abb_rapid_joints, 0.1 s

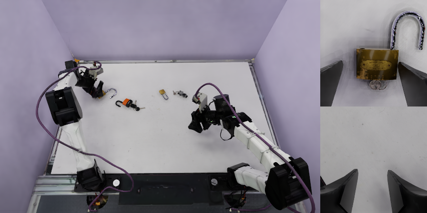R joints 18 66 42 -24 -34 -13, 241 -133 138, 36 70 -62, 77 -60 -23, 49. L joints 17 137 110 -43 35 53, 518 387 29, 43 -46 -78, -70 -72 3, 88. Camera -156 7 953, 51 1 -86, 0 -100 -2
T_ROB_R: MoveAbsJ [18.1,65.7,41.7,-24.4,-33.5,-13.5], vmax, fine, tool0;
T_ROB_R: g_MoveTo 49.2;
T_ROB_L: MoveAbsJ [16.7,137.0,110.5,-42.9,34.7,53.2], vmax, fine, tool0;
T_ROB_L: g_MoveTo 88.2;

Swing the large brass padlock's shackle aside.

T_ROB_R: MoveAbsJ [15.7,64.8,41.8,-26.8,-30.7,-15.4], vmax, fine, tool0;
T_ROB_R: g_MoveTo 50.0;
T_ROB_L: MoveAbsJ [17.1,134.0,110.6,-46.5,34.7,54.0], vmax, fine, tool0;
